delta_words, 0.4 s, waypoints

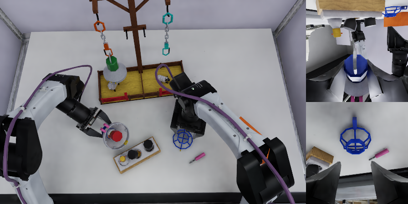R 98 817 212, 1 100 -1, 97 -1 -25, 59. L -157 774 199, 71 58 -40, 53 -5 85, 36. Camera 899, -2 93 37, 100 2 0

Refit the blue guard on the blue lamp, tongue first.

R left 4 down 48 near 6 tipaway 2 ccw 1 open 1 L right 0 close 36
